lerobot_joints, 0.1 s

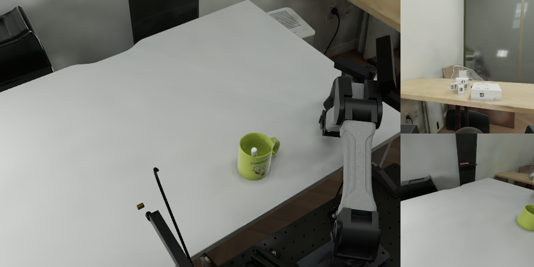R joints -42 163 97 83 31 -9, 418 -499 86, 26 -93 25, -96 -27 1, 34. Camera -238 510 994, 58 -37 -73, -54 -84 0
{"j1.pos": -41.7, "j2.pos": 162.6, "j3.pos": 96.5, "j4.pos": 83.1, "j5.pos": 31.5, "j6.pos": -9.5, "grip.pos": 46}

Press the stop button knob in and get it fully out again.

{"j1.pos": -40.0, "j2.pos": 163.1, "j3.pos": 98.9, "j4.pos": 73.2, "j5.pos": 40.7, "j6.pos": -9.7, "grip.pos": 0}
